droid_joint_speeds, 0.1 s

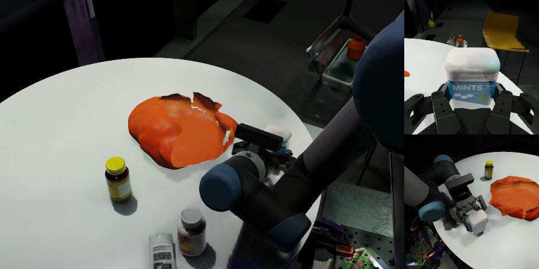R joints -187 -71 140 -174 -155 72, 389 -138 57, 0 -91 -41, -100 -1 2, 56. Camera 156 560 736, 39 -64 -66, -85 -52 0

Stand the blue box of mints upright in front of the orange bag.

[0.00, 0.04, 0.00, -0.05, 0.00, 0.00, 0.81]
